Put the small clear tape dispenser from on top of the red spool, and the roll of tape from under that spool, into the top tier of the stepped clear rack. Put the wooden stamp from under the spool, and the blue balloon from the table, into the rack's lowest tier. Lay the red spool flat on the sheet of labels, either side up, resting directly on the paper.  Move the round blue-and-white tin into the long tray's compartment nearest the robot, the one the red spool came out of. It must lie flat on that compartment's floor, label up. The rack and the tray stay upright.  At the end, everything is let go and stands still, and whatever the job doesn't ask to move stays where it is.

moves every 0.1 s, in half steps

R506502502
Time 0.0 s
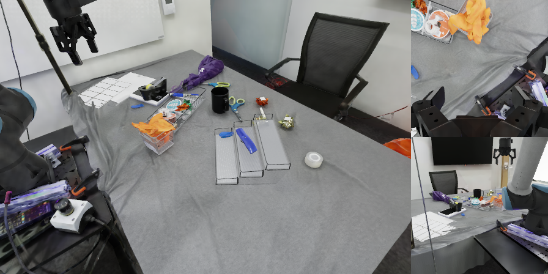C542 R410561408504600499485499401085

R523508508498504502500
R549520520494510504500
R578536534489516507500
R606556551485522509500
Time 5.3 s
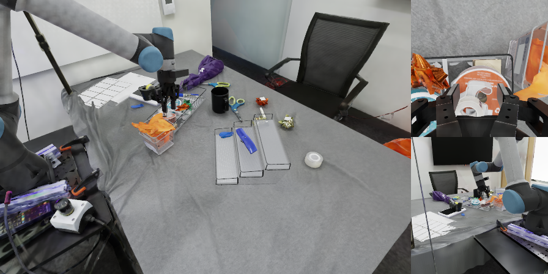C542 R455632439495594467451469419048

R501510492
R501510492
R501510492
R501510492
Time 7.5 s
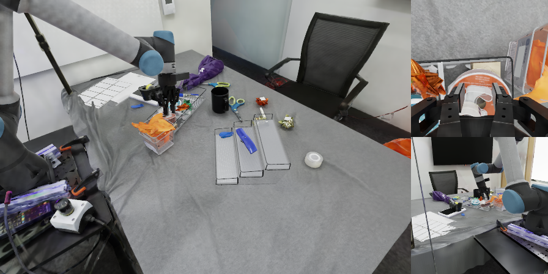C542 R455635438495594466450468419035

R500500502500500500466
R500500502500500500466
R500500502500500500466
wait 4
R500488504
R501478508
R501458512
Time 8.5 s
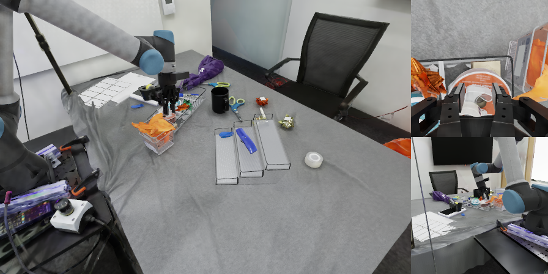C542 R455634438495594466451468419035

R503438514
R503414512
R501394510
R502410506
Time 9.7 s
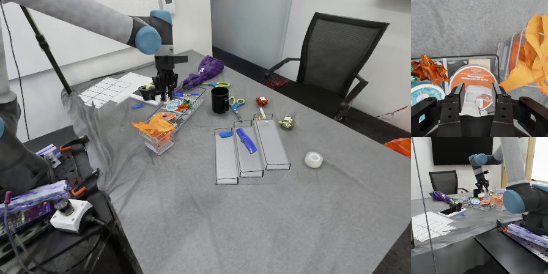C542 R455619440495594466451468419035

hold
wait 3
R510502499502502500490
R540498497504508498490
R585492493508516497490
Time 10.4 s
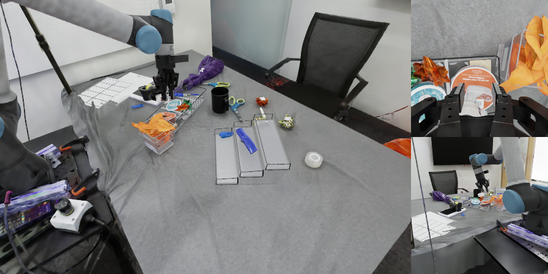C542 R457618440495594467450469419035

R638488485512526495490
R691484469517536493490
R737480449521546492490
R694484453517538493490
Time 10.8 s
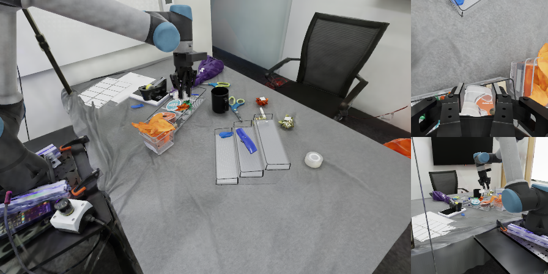C542 R477615438494596474438476425034

R716484431519542493490
R730482406521546492490
R685488418517538493490
R703486392521542492490
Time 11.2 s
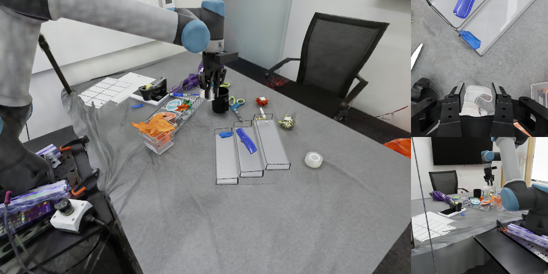C542 R503612429494598483426484435034

R711486368521544490490
R665492391517536493490
R671492369517538491490
R664492360517538491490
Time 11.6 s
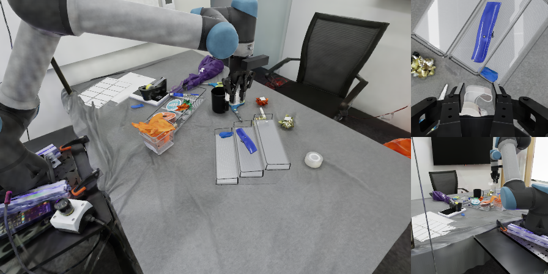C542 R523610417496599491417491446034

R656494352517538491490
R638496358515534491490
R603500386513528493490
R566504421508518497490
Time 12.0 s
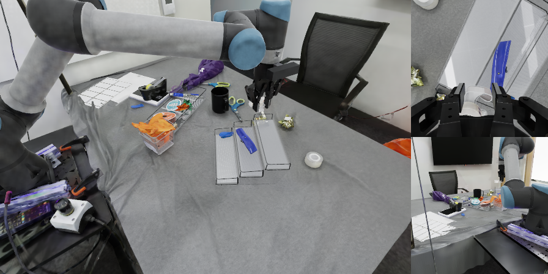C542 R542608399500600498409499459034

R538506453504512498490
R518508475502506500490
R509510487
R502510494
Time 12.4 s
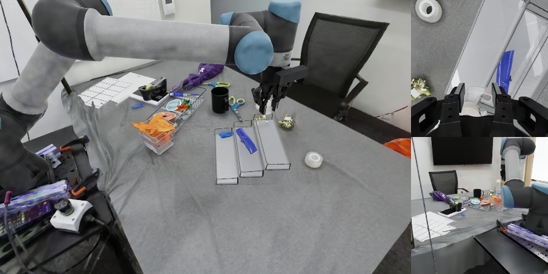C542 R546608395500600500407500462034

R500512496
R500510498
R500508498
R500506500
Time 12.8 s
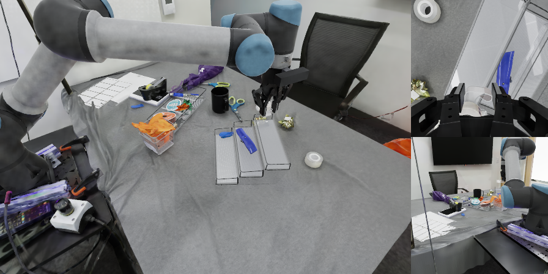C542 R546609394500600500407500463034

hold
hold
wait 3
R502508500
R506518498
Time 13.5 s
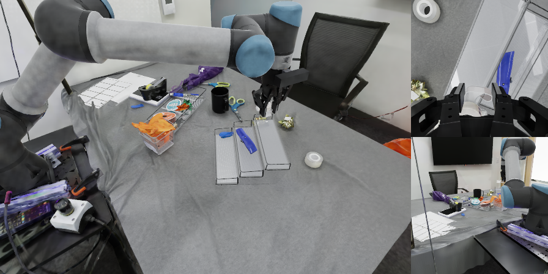C542 R546609394500600500407500463034

R508528499
R508538499
R510542497
R510546497
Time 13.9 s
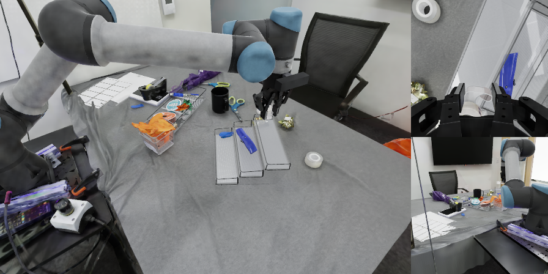C542 R547613394500600500407500463034

R508548497500502500490
R508548497
R506548496
R504550496
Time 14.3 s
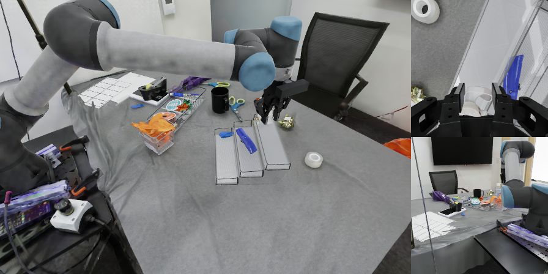C542 R549618394500600500407500463034

R502550498
R500550498
R498550498
R498548498
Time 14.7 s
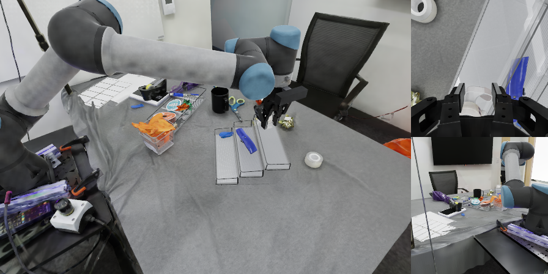C542 R549624394500600500407500463034

R498540498
R498528498
R498518498
R498512498
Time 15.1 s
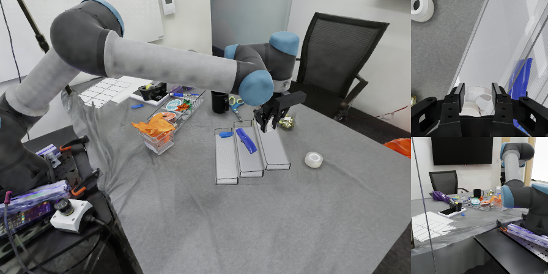C542 R549627394500600500407500464034

R496508498
R498506500
R498504500
hold
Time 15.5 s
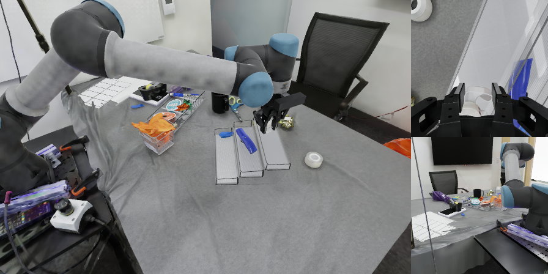C542 R549628394500600500407500464034

hold
R500498500500500500514
R500498500500500500508
R500498500500500500508
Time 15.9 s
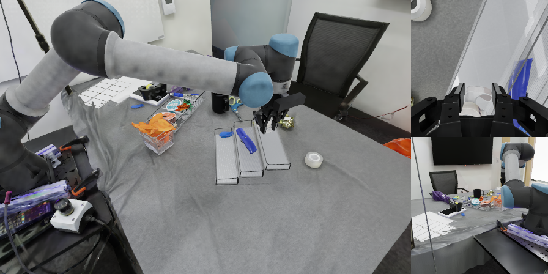C542 R549628394500600500407500464034

R500498500500500500508
R500498500500500500508
hold
hold
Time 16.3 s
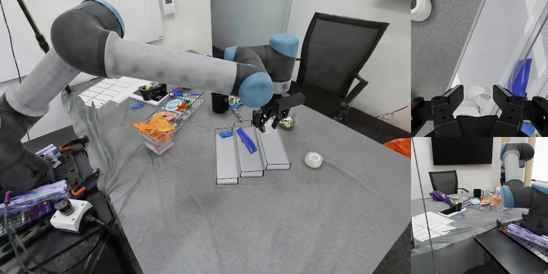C542 R548628394500600500407500464042

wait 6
R500484500
R500470500
R500446500500500500507
R502420500500500500507
R502428500500500498507
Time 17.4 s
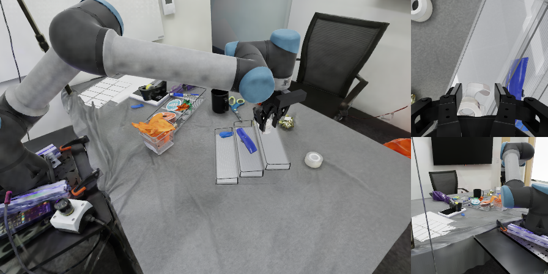C542 R548624394499600500407499464044

R502442500500500498507
R502460500
R504474500
R504480500
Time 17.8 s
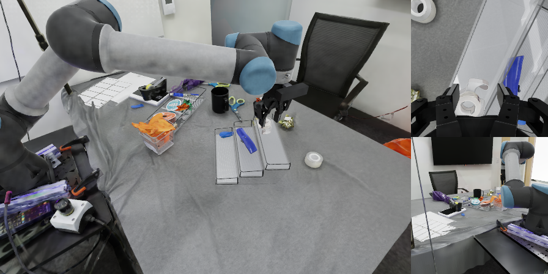C542 R548620394499600500407499464049

R504484500
R504486500
R502490500
R502494500
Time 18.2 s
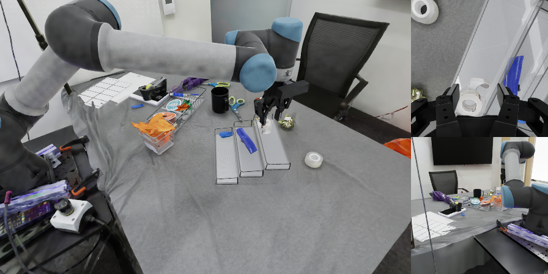C542 R549618394500600500407500464049

hold
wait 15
R498502502
R494502506500492500500
R487500515500484498500
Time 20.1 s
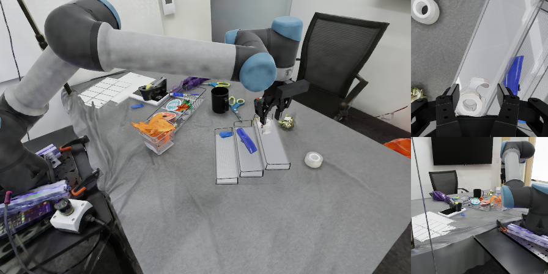C542 R549618394500600500407500463049

R478498524500474496500
R467492538503462492500
R456486549503450488500
R443484560503440486500
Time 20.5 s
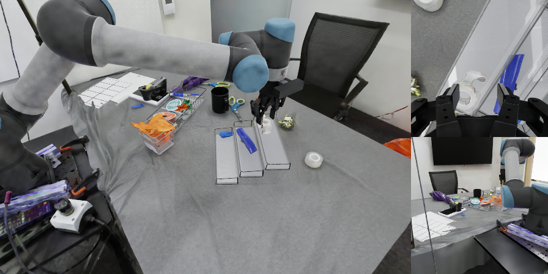C542 R545619397502600501413502450049

R430482569501430484500
R416480576501422482500
R401482580500414480500
R385482583498408478500
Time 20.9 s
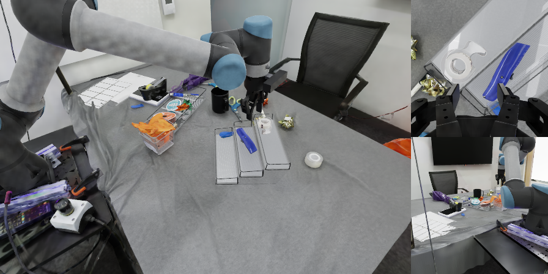C542 R537618404507600503429507430049

R369484584496402476500
R353484583496398474500
R337486581494394473500
R325490578492394471500
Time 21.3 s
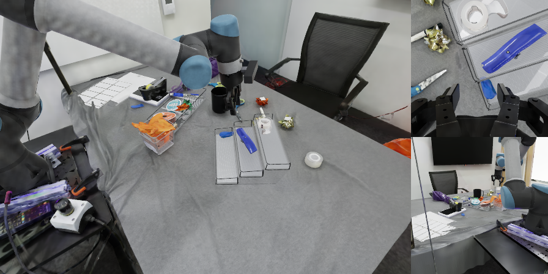C542 R519617414516599507470511405049

R314492574490392471500
R306494569488394469500
R298496562486396469500
R295498556486398469500
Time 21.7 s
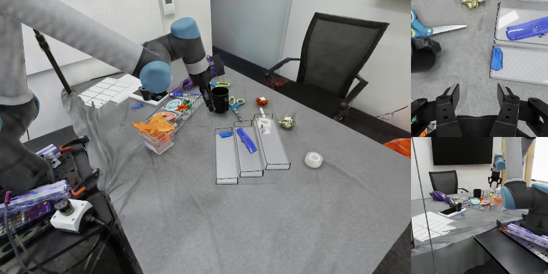C542 R496617422523597511514508401049

R296500548486402469500
R298502542484406469500
R307502535484412471500
R317504528484420471500
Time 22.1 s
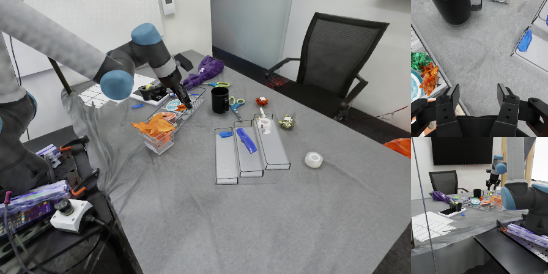C542 R472618427530594516552498414049

R332504523486428473500
R350504518488436475500
R371502514490446479500
R397502510491456483500
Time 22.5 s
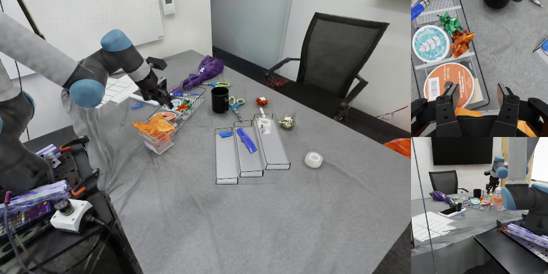C542 R454619429534592520572488432049

R425500508493468487500
R451498506497480492500
R472496504498488494500
R484496505498494496500
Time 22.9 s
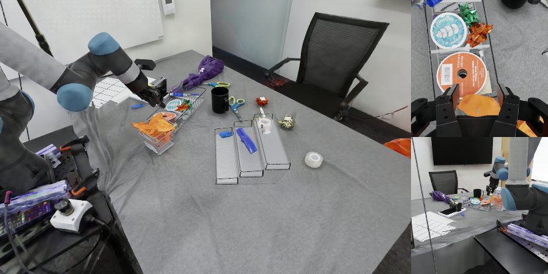C542 R447620430536591521578484440049

R492494503
R496494504
R498494504
R498496502
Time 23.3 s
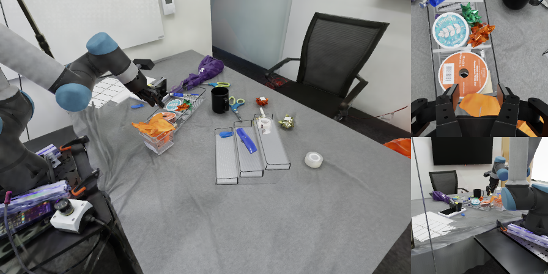C542 R446619430536591521578483440049

hold
hold
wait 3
R500500506500516496500
R499500514501530492500
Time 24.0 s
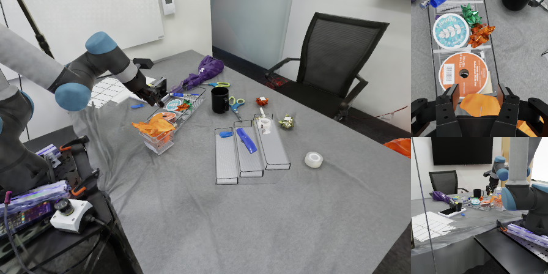C542 R446619430537590521577482439049

R496500520501544488500
R494502524501554486500
R494502526499560484500
R494504528499562484500
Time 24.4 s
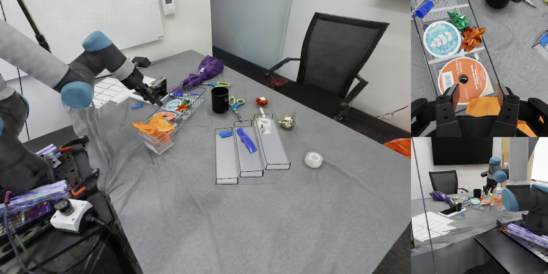C542 R446619433546588512562478425049

R494504528499564482500
R494502528499564482500
R496502528499564482500
R496500528499564482500
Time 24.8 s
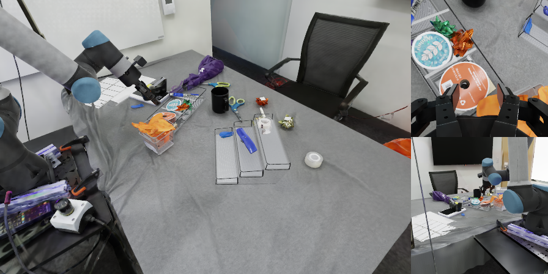C542 R445619436553585498538474411049

R496500530499562482500
R496502530499562482500
R494502530499562482500
R494502530499562482500
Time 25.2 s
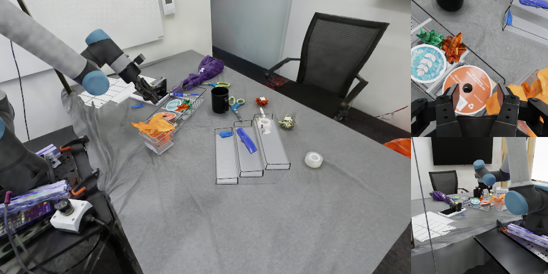C542 R444619439557581483512472405049

R494502530500564480500
R494504530500564480500
R494504530500564480500
R494504530499564482500
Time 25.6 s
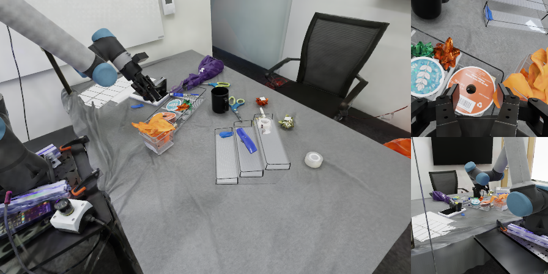C542 R443619442556576467484472406049

R494504530499562482500
R494504530499562482500
R492504529497562482500
R492504529497562482500
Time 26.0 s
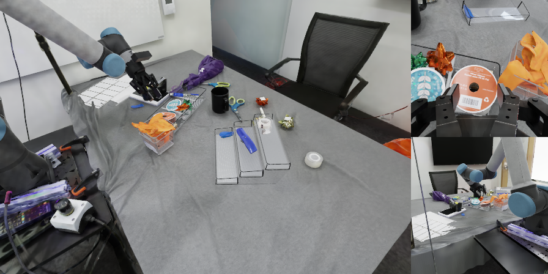C542 R442620446551572453458474413049

R492504529497564482500
R492504527497562482500
R494504522499548486500
R494504520499544486500
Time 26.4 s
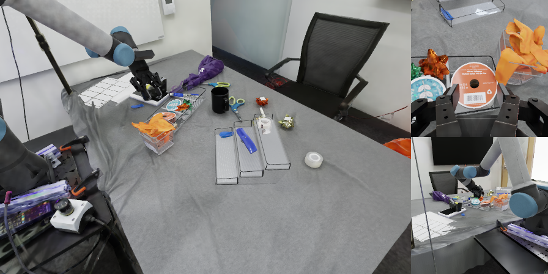C542 R441620449543568441436477427049

R494504520499542488500
R495504518499540488500
R495506518499538490500
R495506518499538490500
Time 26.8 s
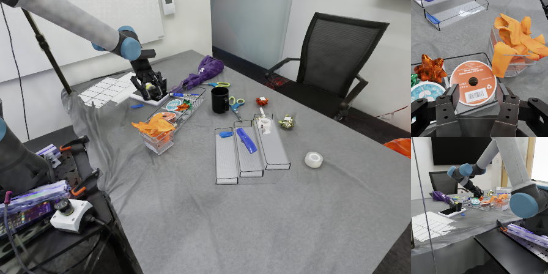C542 R440620451536566434424480439049

R495506518499536490500
R495506516499532492500
R495506516499530492500
R495506514501526492500
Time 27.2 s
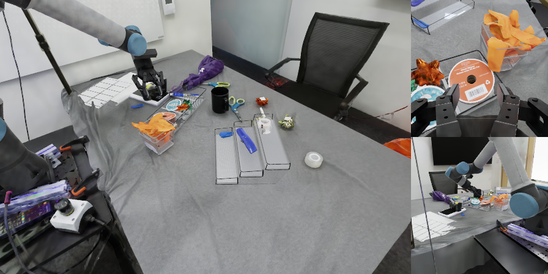C542 R440620452530565430416483449049

R497506514500524494500
R497506512500522494500
R497506512500520496500
R497506510500520496500
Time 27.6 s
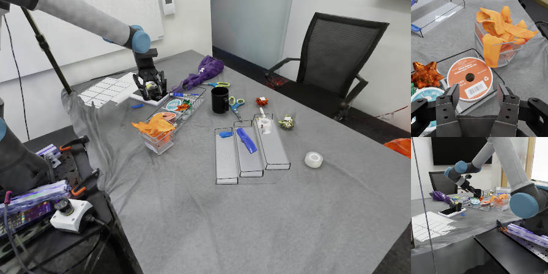C542 R439620454524564427410486458049

R497506508500516496500
R497506508500516496500
R499506508498516496500
R499506508498516496500
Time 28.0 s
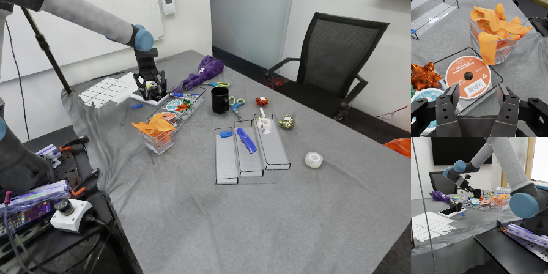C542 R438621455521563425408488464049

R499506508498518496500
R499506508500518496500
R499506508500518496500
R500506506500518496500
